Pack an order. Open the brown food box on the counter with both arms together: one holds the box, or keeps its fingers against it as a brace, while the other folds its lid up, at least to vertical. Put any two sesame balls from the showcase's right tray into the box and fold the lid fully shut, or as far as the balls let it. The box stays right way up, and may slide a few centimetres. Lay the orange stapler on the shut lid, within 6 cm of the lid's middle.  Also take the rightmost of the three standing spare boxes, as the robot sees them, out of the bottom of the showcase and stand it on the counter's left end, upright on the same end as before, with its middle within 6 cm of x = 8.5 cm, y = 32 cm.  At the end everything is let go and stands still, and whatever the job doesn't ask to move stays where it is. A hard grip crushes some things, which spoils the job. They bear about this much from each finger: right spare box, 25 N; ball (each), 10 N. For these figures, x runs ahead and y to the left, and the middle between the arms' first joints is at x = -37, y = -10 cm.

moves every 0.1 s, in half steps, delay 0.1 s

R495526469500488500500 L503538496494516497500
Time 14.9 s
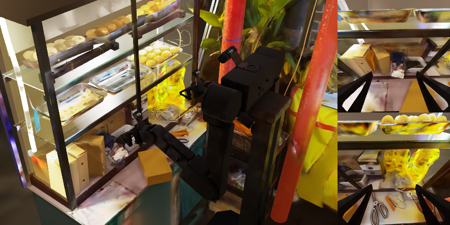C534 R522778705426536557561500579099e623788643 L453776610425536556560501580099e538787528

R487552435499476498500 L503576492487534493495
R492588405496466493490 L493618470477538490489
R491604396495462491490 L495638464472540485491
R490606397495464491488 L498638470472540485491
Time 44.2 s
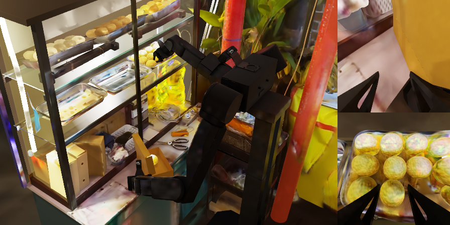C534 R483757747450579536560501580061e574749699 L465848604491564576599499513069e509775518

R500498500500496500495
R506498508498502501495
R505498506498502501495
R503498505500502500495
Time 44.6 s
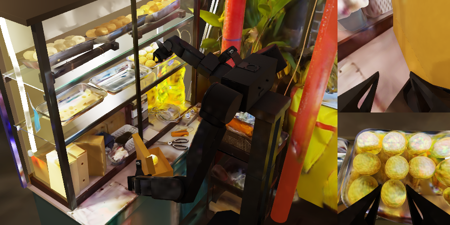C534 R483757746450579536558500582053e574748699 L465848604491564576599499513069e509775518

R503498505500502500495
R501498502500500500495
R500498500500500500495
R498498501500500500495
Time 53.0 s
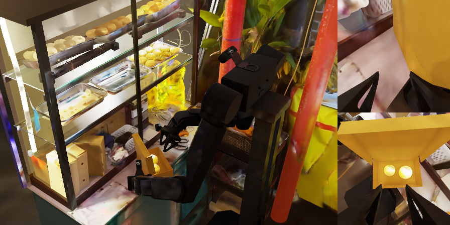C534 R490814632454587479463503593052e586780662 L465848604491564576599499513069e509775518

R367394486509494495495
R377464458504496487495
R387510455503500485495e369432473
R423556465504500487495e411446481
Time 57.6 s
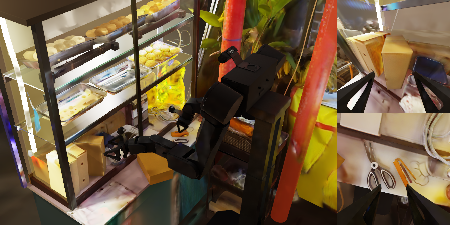C534 R517836693474596509536501593058e605776678 L426806616403522509510504599090e525786559

R468484534502494499500
R477490525500496500500
R495504507
R506508499
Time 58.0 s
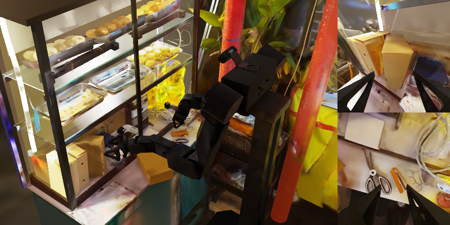C534 R512833699473596510533499595058e601774681 L426806616403522509510504599090e525786559

R504504495
R504504495
R504502495
R504502495
R504502498
R504502498
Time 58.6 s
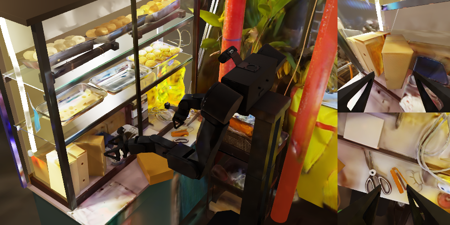C534 R512833699474596509532500595058e601774681 L426806616403522509510504599090e525786559

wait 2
R507502505500482500500
R515504512500466500500
R532510531503462496500
R532506544505460497500
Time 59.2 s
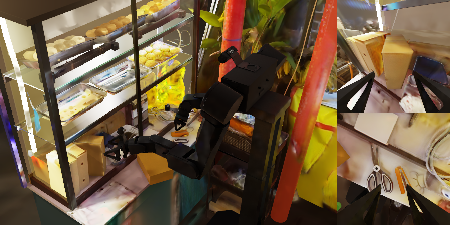C534 R514835697472596501511502599058e603771685 L426806616403522509510504599090e525786559

R528506537504462498496
R528510533503464496500
R524510528503472496500
R519506528503482496500
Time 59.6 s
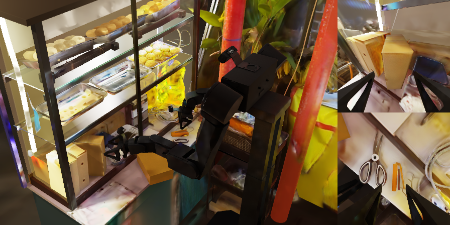C534 R518836701472596494483501599055e605765692 L426806616403522509510504599090e525786559

R511502521504492498500
R506502517
R504502512
R504500512
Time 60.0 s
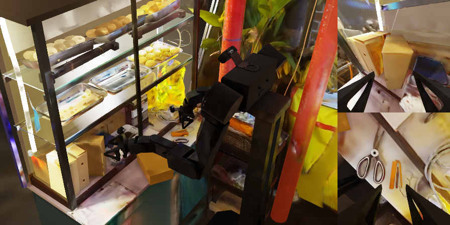C534 R519836702472596493479502598055e604763694 L426806616403522509510504599090e525786559

R504500512
R504500512
R502500508
R502500504
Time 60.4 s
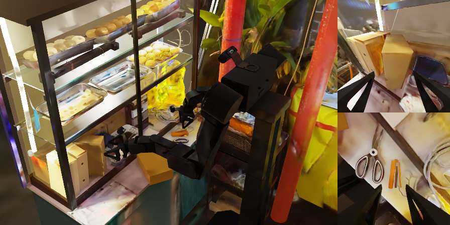C534 R519836703473596494480501598055e604763694 L426806616403522509510504599090e525786559

hold
hold
R492528502 L481500503
R483556502 L463504506
R485566497 L446504508
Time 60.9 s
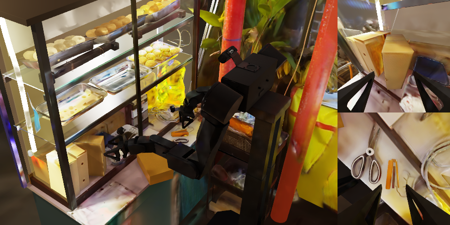C534 R519840706472596496480498598055e602763694 L424806616403522510511504599090e523786560

R484558481495500496500 L441502508500502500500
R488546486 L449508502
R489538492 L453514493
R491522491497500499495 L472512494498498496495e468486503
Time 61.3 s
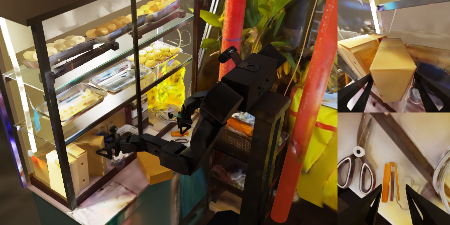C534 R516849705473596495480499598055e595764693 L415806618403521511512504599090e516783562

R494512488497500499495 L485506497499498498495e478492498
R494504489498500501492 L493500499496500502492
R492502488498498501492 L499504507499502498492
R491502487498498501492 L499498507499502498492
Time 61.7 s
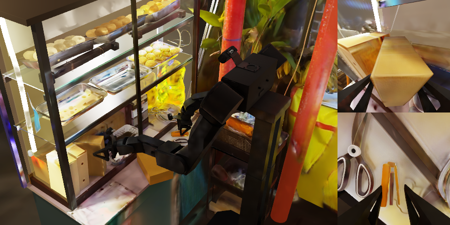C534 R517851705474596495481500598043e593764692 L413807617403522510511504599079e513782561

R492502488498500501492 L498496505500500500492
R493500490498500501492 L497494504501500502492
R496502493498500501492 L498496505500500500492
R498500496500500500492 L501502502500500500492
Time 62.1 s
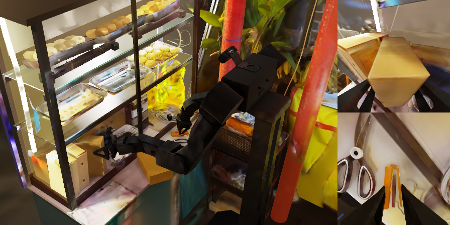C534 R516851704473596494480500598032e592764692 L413807617403521510511503599067e512782562

R499500498500500500492 L501504502500500500492
R498500496498500501492 L502504499499500498493
R499500498500500500492 L502504499499500498495
R500500500500500500494
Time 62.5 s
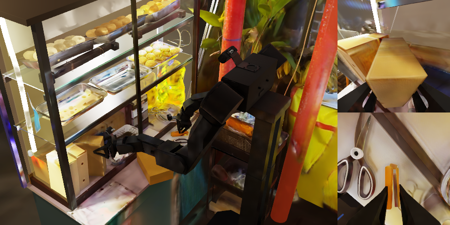C534 R515851704473596494480500598024e592764692 L412807617403521510511504599060e512781562

R499500498500500500495
R499500498500500500495
R500458496498500501506 L506488486
R503418496 L511474469500504500500
R486378487500498509500 L537466449502520504500
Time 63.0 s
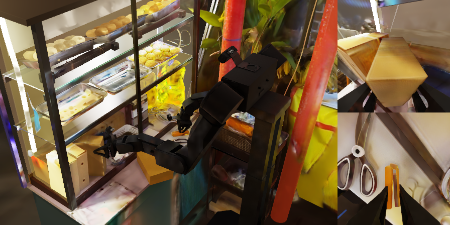C534 R516845702476597493480502598024e595764692 L413805617404524511512503599059e514782556

R485370481504498507500 L561476426501532506500
R455400435501498511500 L577482409501536506500
R434436403501498511500 L578476417501538506500
R424468375497498506500 L574460421502536508500
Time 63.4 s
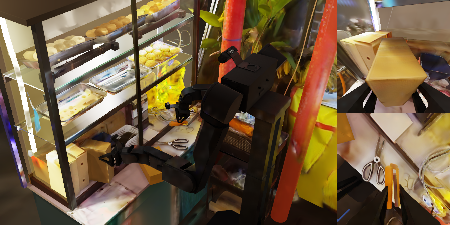C534 R510827695475597496483499599024e598766691 L426806602410524535537503593059e523783532

R423480369498496505500 L573462415502534508500
R430484378499498503500 L561474405504532507500
R435486383 L545484391501528506500
R433486384 L499494393498514505500
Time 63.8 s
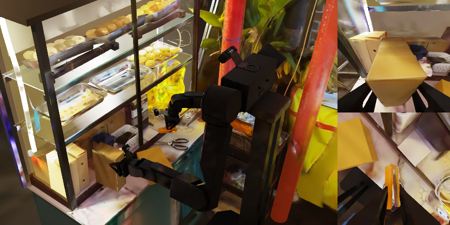C534 R496824672474596496484500599024e587772680 L440805586421522557559502581059e529777507

R431486385499498503500 L466504400
R432488386 L458520427
R432488391500502500500 L463534441
R451504406502500499500 L475538461
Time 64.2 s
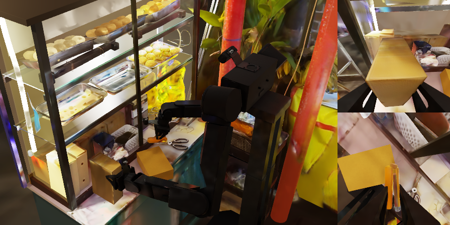C534 R482822649472596495485501599024e575775668 L436809572422522559561503579059e528770496

R471518409500494500500 L477534473
R504542437501492497500 L480530483
R521554458502492495500 L482532487
R529560474502496495500 L489518492
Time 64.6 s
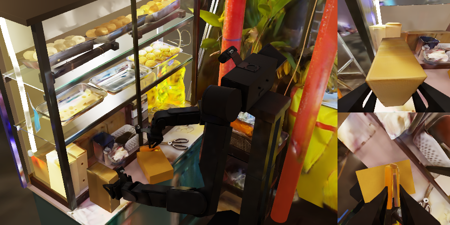C534 R478825635471596494480500598024e568775660 L433815567421521557559503581059e526770497

R525556478e504504495 L496508500
R514546484e497498499 L497498504
R514542488 L497498504
R512530501 L497498504
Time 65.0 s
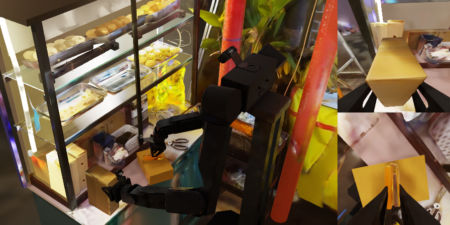C534 R481834632472596494479500598024e568776658 L432816567421522557559503581059e525770498

R508514498 L497498504
R504504498 L499496503
R504506498
R504504498
R505506497
R504504498
R503504501
R503504501
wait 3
R503502501499500498540 L500500500500500500540
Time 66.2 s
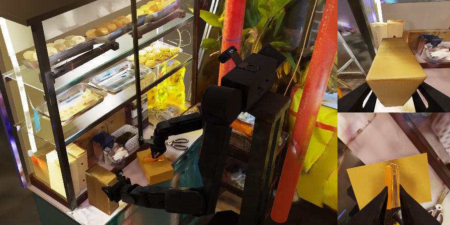C534 R481835632473596494479500598024e568776658 L432816567421522557559504581059e525770498

R503500501499500498540 L500500500500500500540
R500498500500502500535 L502500499500500500530
R498494501501502502515 L502500499500500500510
R500464500500500500505 L531494477
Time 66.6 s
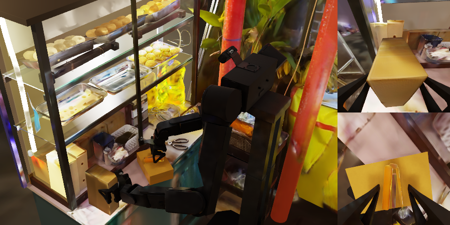C534 R481836632473596495480500598069e568776659 L432816567421522557559504581099e527770496

R502432499e505494522 L561490457
R505408509497504513500e526500534 L588472448496500488500
R522410529502508517500 L585456442492496480500
R549422556499518525500 L557426471495500487500
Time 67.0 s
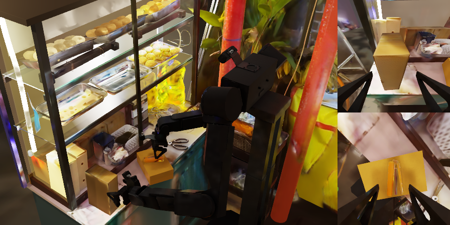C534 R484824634472596496483500599069e574777662 L446814559423531555558501581099e535766489

R571438563498524530500 L537426490500502491500
R581454570499526528500 L517454494
R570450565499524525500 L507478492
R543450548500518522500 L503500492
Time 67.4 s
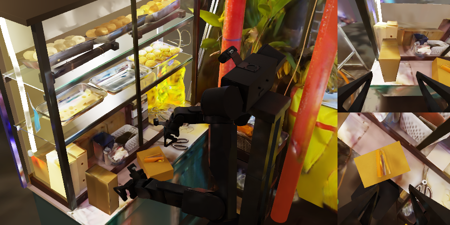C534 R499816645457590500500500600069e592780667 L450805559424533557560499580099e540761483

R528460533500512518500 L502500490
R515478519500506509500 L501500493
R506486512 L500500496
R501490511
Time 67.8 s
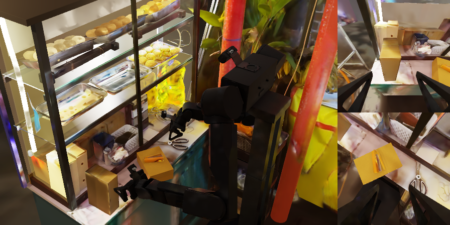C534 R502812648452587501504501600069e600781669 L451805558424534556559499581099e541761482

R500490509
R500490509
R500490509
R502494508
R503498505
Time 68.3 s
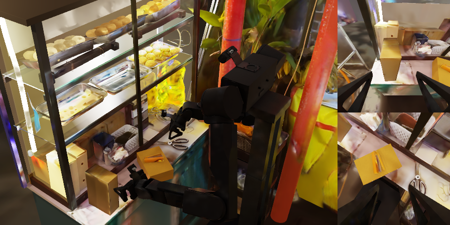C534 R502811649451587501505501600069e600781669 L451805558424534556559499581099e541760482

R502500504
hold
hold
hold
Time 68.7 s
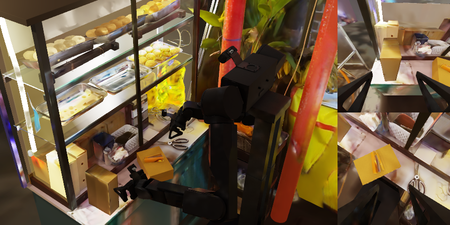C534 R502811650450587502505501600069e600781669 L451805558424534556559499581099e541760482

hold
hold
hold
hold
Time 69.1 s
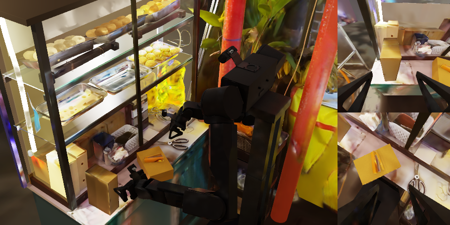C534 R502811649450587502505501600069e600781669 L451805558424534556559499581099e541760482

hold
hold
hold
hold
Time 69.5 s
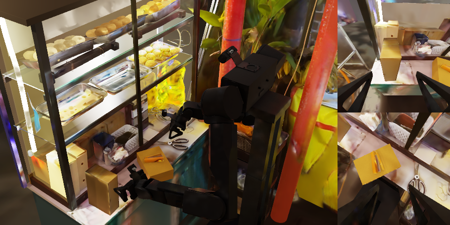C534 R502811649450587502505501600069e600781669 L451805558424534556559499581099e541760482

hold
hold
hold
hold
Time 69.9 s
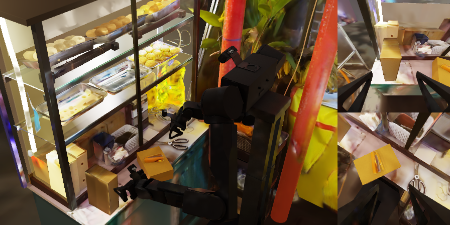C534 R502811649450587502505501600069e600781669 L451805558424534556559499581099e541760482

done
